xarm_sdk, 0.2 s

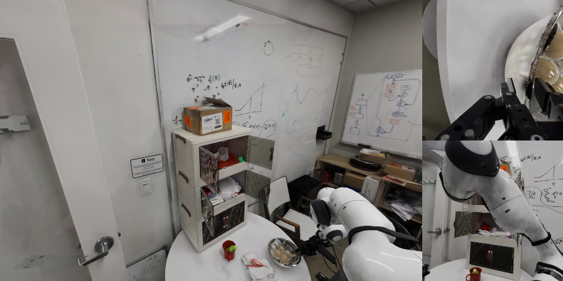R 435 -356 66, 39 56 -73, 41 61 68, 29. Camera -21 505 1105, 84 -44 -31, -47 -88 -2
arm.set_servo_cartesian([434.7, -356.4, 66.2, 137.2, 0.1, 145.6])
arm.set_gripper_position(280)

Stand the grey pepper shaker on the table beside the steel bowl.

arm.set_servo_cartesian([434.2, -357.0, 69.5, 137.5, 0.0, 146.0])
arm.set_gripper_position(270)
